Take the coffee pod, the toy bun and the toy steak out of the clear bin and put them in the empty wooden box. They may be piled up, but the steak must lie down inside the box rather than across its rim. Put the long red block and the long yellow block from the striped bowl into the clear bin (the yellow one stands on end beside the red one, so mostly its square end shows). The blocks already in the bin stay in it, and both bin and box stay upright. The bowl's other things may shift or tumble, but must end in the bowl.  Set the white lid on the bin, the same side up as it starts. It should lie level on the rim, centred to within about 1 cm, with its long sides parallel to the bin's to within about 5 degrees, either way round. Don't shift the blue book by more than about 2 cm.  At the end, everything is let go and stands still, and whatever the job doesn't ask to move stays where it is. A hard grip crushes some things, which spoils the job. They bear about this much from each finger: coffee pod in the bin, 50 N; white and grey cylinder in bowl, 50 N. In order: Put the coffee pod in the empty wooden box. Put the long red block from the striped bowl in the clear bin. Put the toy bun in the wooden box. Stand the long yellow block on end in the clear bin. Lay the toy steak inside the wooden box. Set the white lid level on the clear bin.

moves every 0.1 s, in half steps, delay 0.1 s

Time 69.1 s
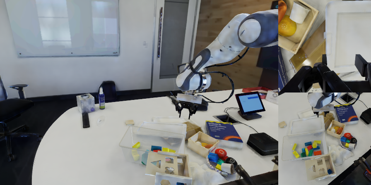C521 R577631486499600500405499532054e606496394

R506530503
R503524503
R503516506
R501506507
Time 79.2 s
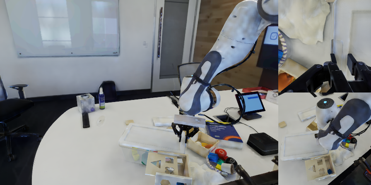C521 R562636433500600500403500526026e599480374

R500520500
R499514501
R499510501
R497504503
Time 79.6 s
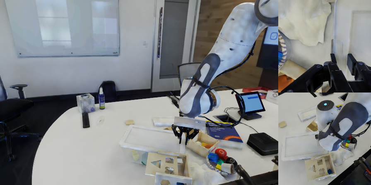C521 R563638432501600500403501526026e598481375

hold
hold
hold
R500500500500500500522
R500500500500500500522
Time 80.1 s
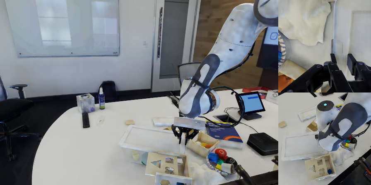C521 R562638433501600500403501526026e598481375

R500498500500500500522
R500496500500500500516
R501476499500500500507
R501454499
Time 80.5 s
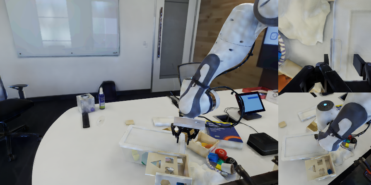C521 R562638433500600500403500526048e598481375

R503414497
R504380493
R510358487
R514348477
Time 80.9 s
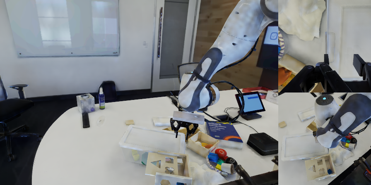C521 R560630436499600501403499526048e601477372

R518368470
R521394467
R524434467
R522466469
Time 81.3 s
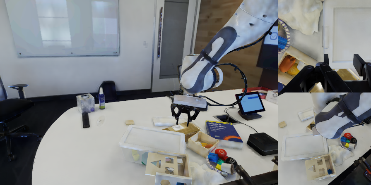C521 R560611436498600502403498526048e609468363

R521486473496498496500
R518494476497498494500
R517496477497498494500
R515494479
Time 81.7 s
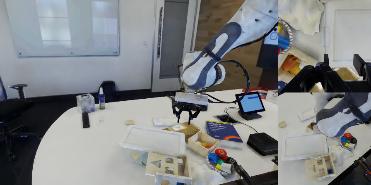C521 R561609435499600501403498526048e611466361

R513492481
R507490487
R504492493
R503494497
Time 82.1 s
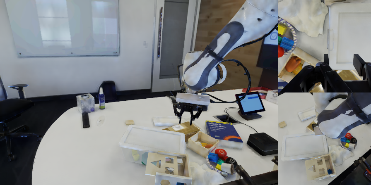C521 R562609433501600500403500525048e611466360

hold
hold
R499504501
R499504501
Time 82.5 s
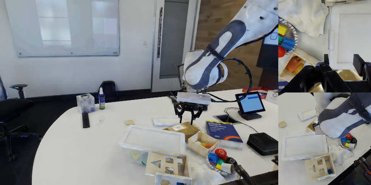C521 R563608432501600500403501525048e612465359

R497504503
R497504503
R497504503
R497504503
R497504503
R497504503
R497504503
R497504503
R497502503
R497502503
R496500504
R496500504
R496500504
R497500503
hold
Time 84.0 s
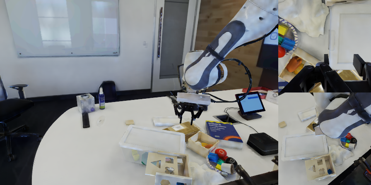C521 R562608433501600500403501525048e612465360

hold
hold
hold
hold
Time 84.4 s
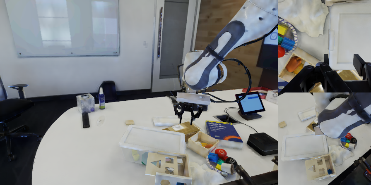C521 R562608433501600500403501525048e611465360

hold
hold
hold
hold
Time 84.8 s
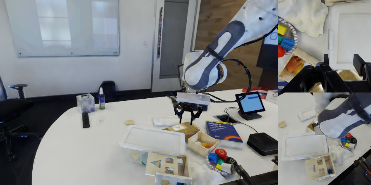C521 R562608433501600500403501525048e611465360

hold
hold
hold
hold
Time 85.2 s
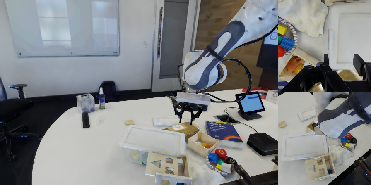C521 R562608433501600500403501525048e611466360

done
